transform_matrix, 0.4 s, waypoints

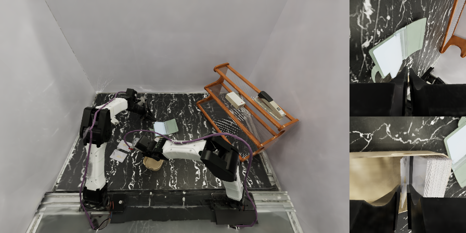R 243 63 47, 48 25 -84, 86 -30 40, 11. L 451 93 74, 16 -75 -64, 14 -63 77, 0. Camera -110 -20 812, 62 -2 -79, -1 -100 1
right matrix: 0.153 0.864 0.480 0.243 0.920 -0.302 0.250 0.063 0.361 0.403 -0.841 0.047; gripper: 0.011
left matrix: 0.977 0.142 0.157 0.451 0.212 -0.628 -0.749 0.093 -0.007 0.765 -0.644 0.074; gripper: 0.000

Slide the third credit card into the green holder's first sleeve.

right matrix: 0.156 0.863 0.481 0.244 0.916 -0.309 0.257 0.065 0.370 0.400 -0.838 0.050; gripper: 0.010
left matrix: 0.977 0.141 0.157 0.451 0.211 -0.627 -0.750 0.093 -0.007 0.766 -0.642 0.074
